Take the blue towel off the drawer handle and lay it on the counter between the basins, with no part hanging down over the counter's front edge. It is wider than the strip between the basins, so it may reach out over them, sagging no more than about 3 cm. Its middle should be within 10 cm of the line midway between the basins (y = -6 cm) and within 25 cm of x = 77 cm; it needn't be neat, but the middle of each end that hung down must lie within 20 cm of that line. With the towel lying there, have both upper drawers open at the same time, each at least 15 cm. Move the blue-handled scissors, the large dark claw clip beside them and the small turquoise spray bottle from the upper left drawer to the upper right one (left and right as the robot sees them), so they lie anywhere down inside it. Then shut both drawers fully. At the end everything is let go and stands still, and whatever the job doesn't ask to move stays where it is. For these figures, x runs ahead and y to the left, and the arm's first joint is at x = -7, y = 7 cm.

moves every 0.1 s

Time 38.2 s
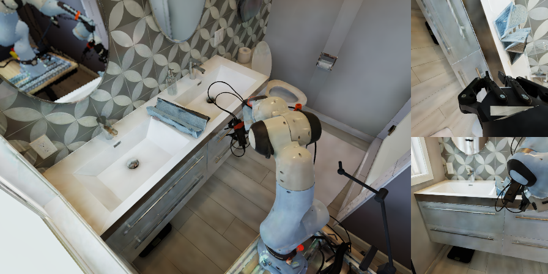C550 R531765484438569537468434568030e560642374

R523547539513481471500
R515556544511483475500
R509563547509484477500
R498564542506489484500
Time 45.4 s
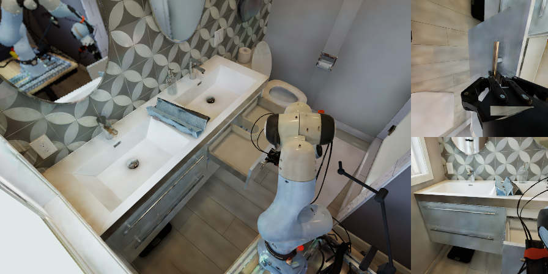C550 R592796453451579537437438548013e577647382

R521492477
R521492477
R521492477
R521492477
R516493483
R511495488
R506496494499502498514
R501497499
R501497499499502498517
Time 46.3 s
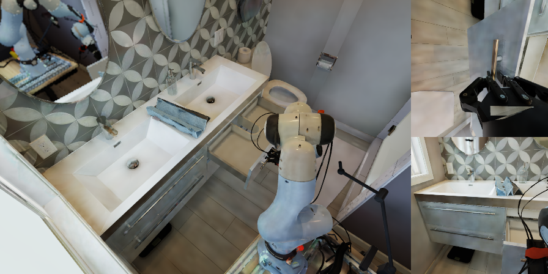C550 R593795455452579538437439547025e577647382

R499499495498502499509
R496501490
R495501489
R495501489
R495501489
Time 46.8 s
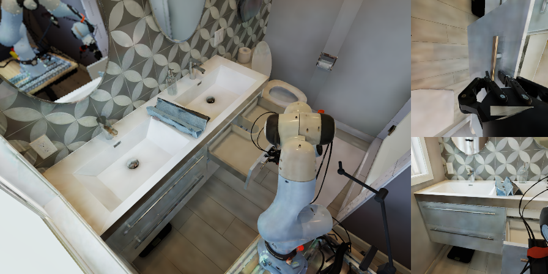C550 R594795456452579538437439548030e577647382

R495501489
R495501490
R496500491
R498498493
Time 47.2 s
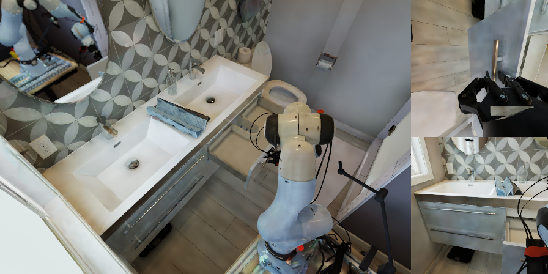C550 R592796454452580537437440549030e576647382

R504484491
R510469489
R508453485
R504440482
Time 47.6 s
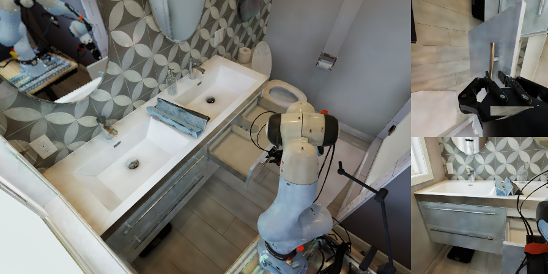C550 R594790452453581536437441550030e577643377

R488436480
R473435479
R453450480499496503500
R439464481497494506500
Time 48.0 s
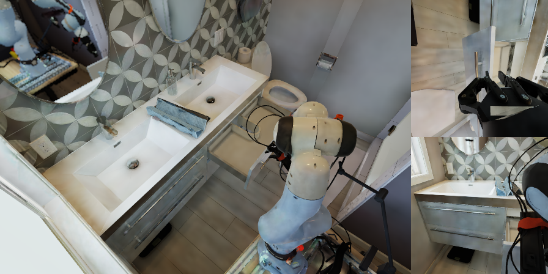C550 R586774448452580536438440550030e578632361

R431481484495493507500
R429492486494492507500
R428499489493492507500
R428501491493492507500
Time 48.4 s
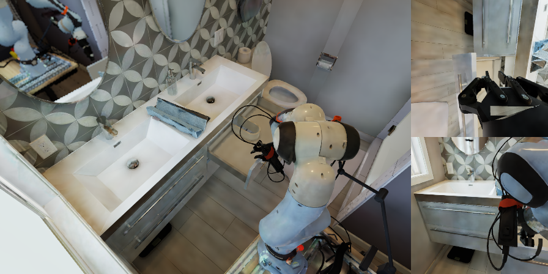C550 R563770444443578528439438549030e575630355

R427500493493492507500
R426499495494493508500
R425499497494493509500
R425499498494493510500
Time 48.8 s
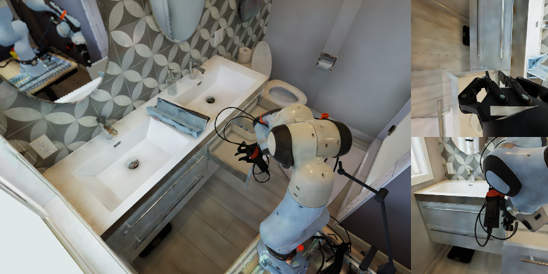C550 R543770441438576519438438548030e571630355

R426501501494493510500
R427504504493493509500
R428512507494494508500
R428519509495495507500
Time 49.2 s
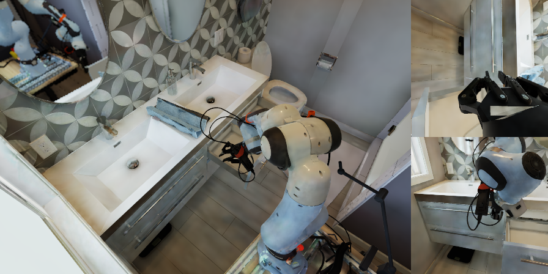C550 R521769438431572511440435547030e566631356

R429530512496497505500
R431538514497498503500
R436544516
R440548518
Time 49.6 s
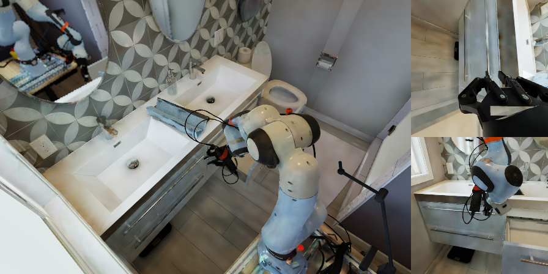C550 R500775437428569507442435549030e557636363

R449549519
R456549519
R465545519
R472541519
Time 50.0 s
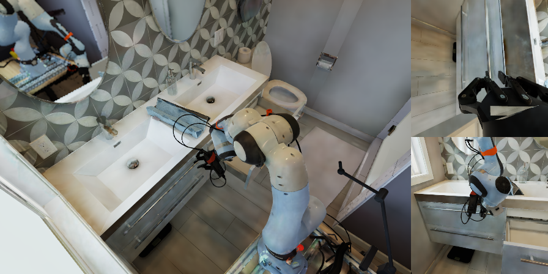C550 R485786438428569505442436550030e547644370

R482530517
R490521516
R496513514
R499509513503499500500
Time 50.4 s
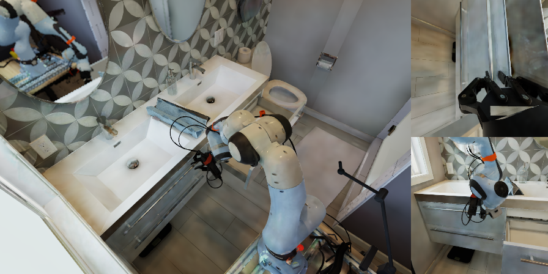C550 R481791439428569505442436550030e544649374

R499507511
R500508510
R500508509
R501507506
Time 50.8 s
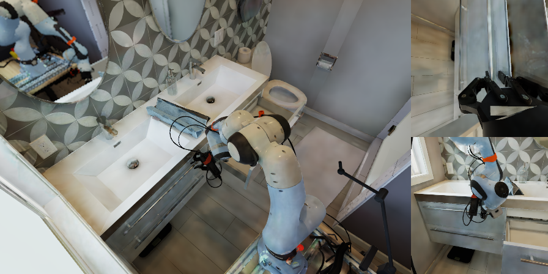C550 R480792441428569506441435548030e543650375

R502504505
R502501503
R501498501
R500497500
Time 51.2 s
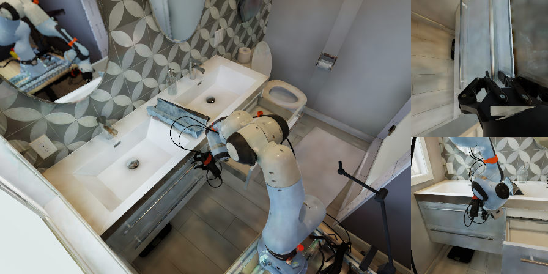C550 R481794442429570506441435548030e542652376

R500497499
R500497498
R500497498
R500497498
R499497498
R499497498
R499497498
R500497498
R500498498
R500498498
R501498498
R501499498
R501499498
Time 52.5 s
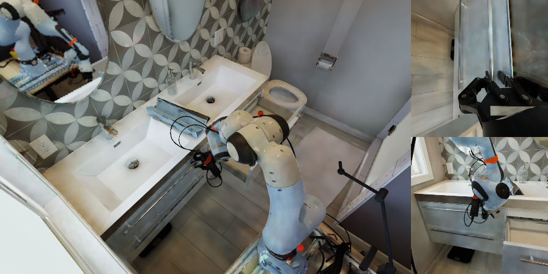C550 R480793443428569506441434548030e543651376

R501500498
hold
hold
hold
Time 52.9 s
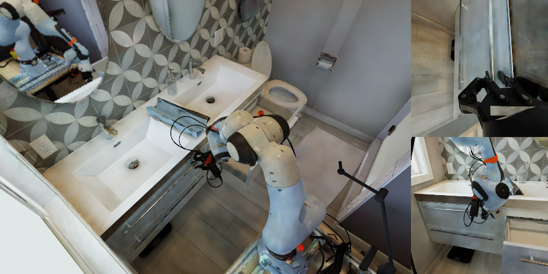C550 R481793442428569506441435548030e543651376

hold
hold
R500500500500500500470
R500500500500500500470
R500500500500500500473
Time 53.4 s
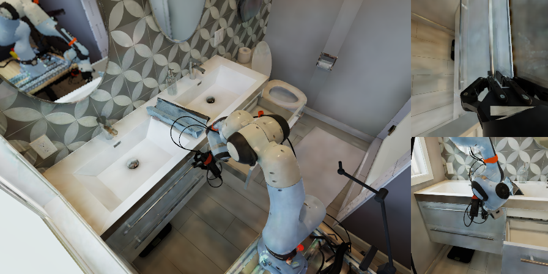C550 R481793442428569506441435548017e543651376

R500500500500500500483
R498498502500500500488
R498498502500500500488
R498498502500500500488
R498498502
R498498502
R498498502
R498498502
R508499494
R517500486
R528500476
R540500466
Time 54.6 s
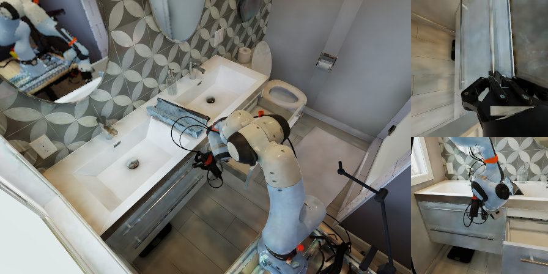C550 R482794441428569506441435548012e543650375

R545500461
R552500455
R556500452
R556500452
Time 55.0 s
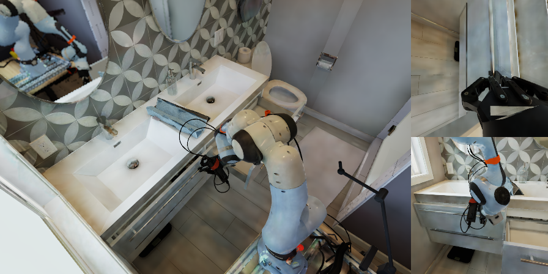C550 R490793435428569506442434548012e547647374

R557500452
R556500452
R555500453
R555500454
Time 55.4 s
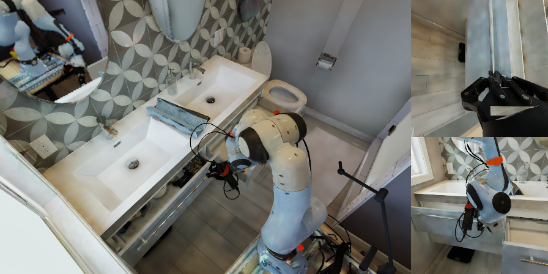C550 R503793424427569506442434548012e552643371

R555500454
R554500455
R554500454
R555500454
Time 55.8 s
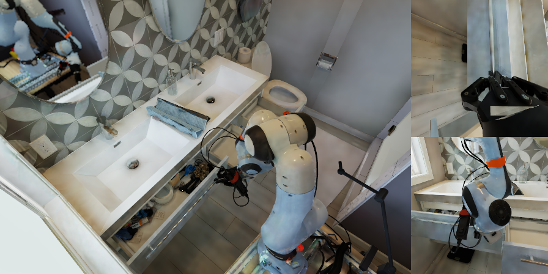C550 R514793415427568506442434548012e557639368

R555500454
R555500454
R555500454
R553500456
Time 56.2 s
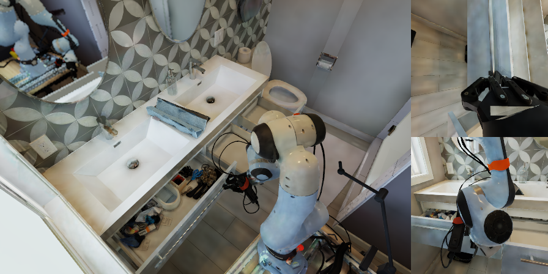C550 R526793405427568506442434548012e562637367

R549500459
R545500463
R539500467
R534500472
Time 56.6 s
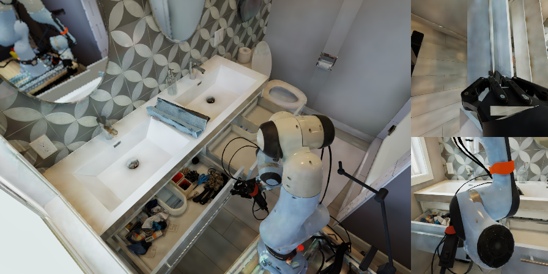C550 R535793398427568506442434548012e566635365

R526500479
R523500482
R521500483
R520500484
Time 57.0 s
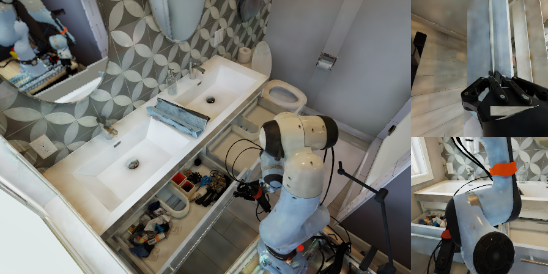C550 R539793395427568506442434548012e568635365

R521500483
R522500482
R523500482
R523500482
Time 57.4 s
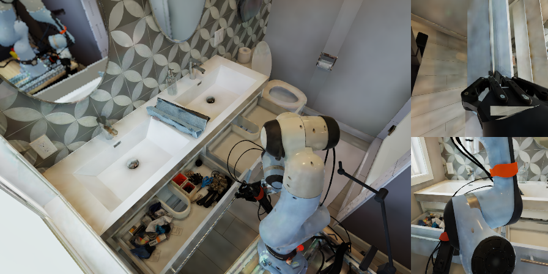C550 R541793393427568506442434548012e569635365

R520500484
R518500486
R515500488
R514500489
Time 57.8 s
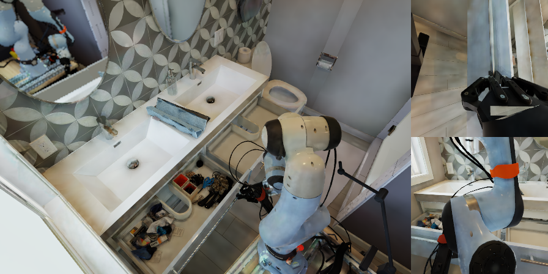C550 R542793392427568506442434548012e569635365

R513500490
R513500490
R513500490
R513500490
R507499494501501499514
R501498499
R501498499501501499518
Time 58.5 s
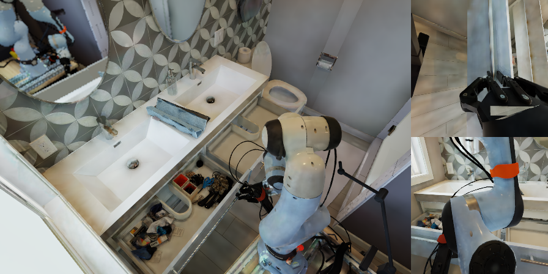C550 R542793392427568506442434548024e569634364

R501498499500501499509
R501500498
R502501496
R502501496
R502502495
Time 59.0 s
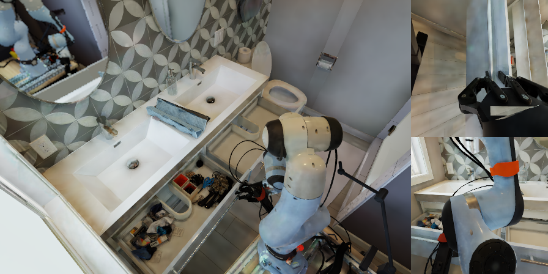C550 R542792393427568506442433547030e570634364

R502502496
R502501497
R502501499
hold
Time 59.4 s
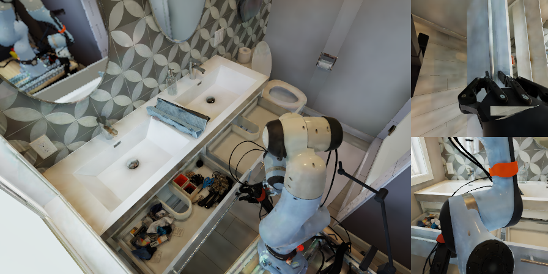C550 R542793392427568506442434548030e570634364

R508489500
R515477499
R515467501499500495500
R512461503498501491500
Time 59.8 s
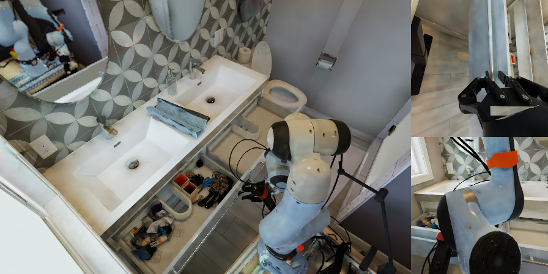C550 R546789392430572505440438550030e573631356

R502458507496502486500
R492458508494503482500
R484461509493503480500
R480464510493503478500
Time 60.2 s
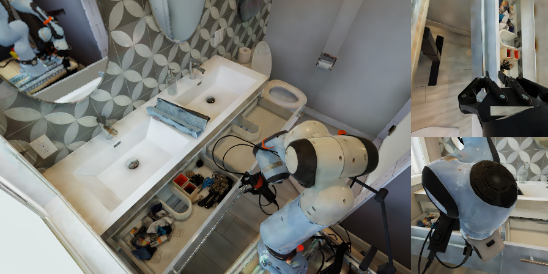C550 R545778396445584502431454556030e578625336

R475471512494504479506
R472478515496505480506
R461488520498506483518
R452497525499507485513
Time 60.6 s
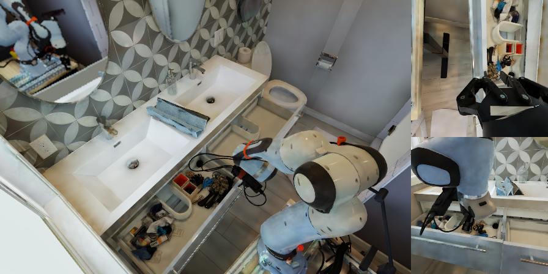C550 R538771401461592503428468561039e579624324

R442504531500507486524
R436511535499507486514
R434518537498507486526
R434524538498507487517
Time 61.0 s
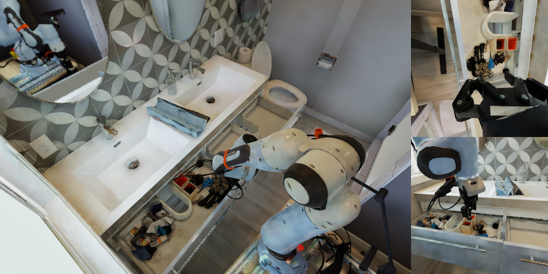C550 R518767411476596512430475567066e570624330

R440534537497508489521
R448542536497508492515
R458554534497508496505
R464563531497507499500
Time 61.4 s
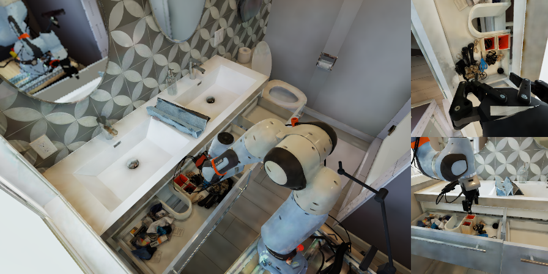C550 R502772420482597516436476573084e561628345

R470572528496506501500
R474577527496505501500
R475579527497505501500
R475580526497505502500
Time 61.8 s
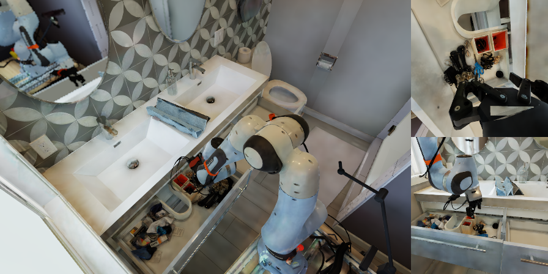C550 R494787427480596518442473577084e551637361

R482564519497503500500
R490548512497501499500
R495533506497500498500
R499522502497499498500
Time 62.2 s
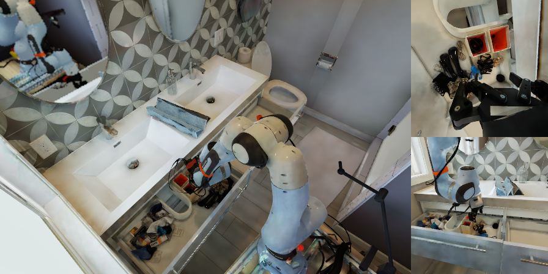C550 R489796431478596519445472579084e545646370

R501518500497499498500
R503518499496499498500
R503518498496499498500
R503515498497499498500
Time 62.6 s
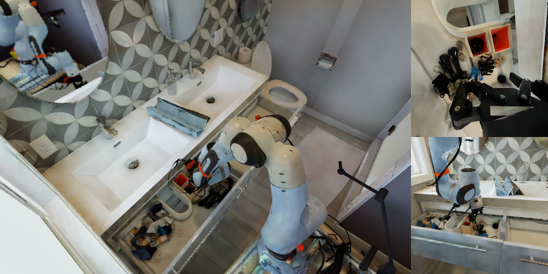C550 R489799430479596518445473579084e544647372

R503509500498499498500
R502503500
hold
R499496499
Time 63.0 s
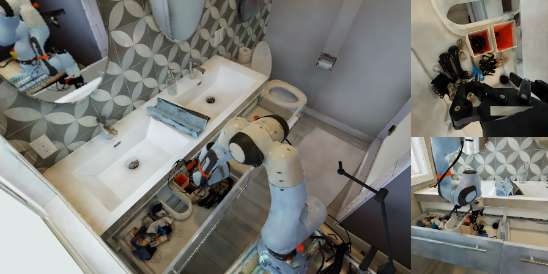C550 R490802431480597516444475579084e543649373

R500496498
R500497498
R501497498
R502497499
